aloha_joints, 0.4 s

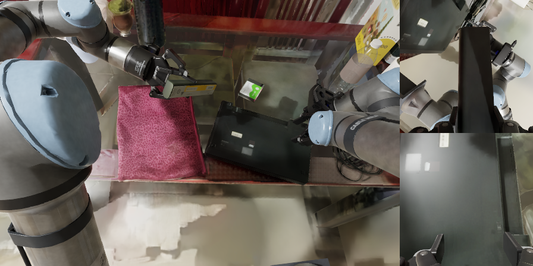R joints -96 -97 -130 -36 114 -72, 447 -376 77, 16 39 -91, 92 -39 0, 69. L joints -88 -123 -79 -138 33 37, 509 -35 241, -47 -86 -19, 43 -41 80, 41. Camera 67 14 762, 50 -10 -86, -11 -99 6
[-1.532, -2.144, -1.372, -2.416, 0.569, 0.651, 0.46, -1.678, -1.695, -2.261, -0.629, 1.986, -1.256, 0.79]

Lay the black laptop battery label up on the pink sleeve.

[-1.434, -2.091, -1.430, -2.634, 0.471, 0.517, 0.00, -1.678, -1.695, -2.261, -0.629, 1.986, -1.256, 0.80]
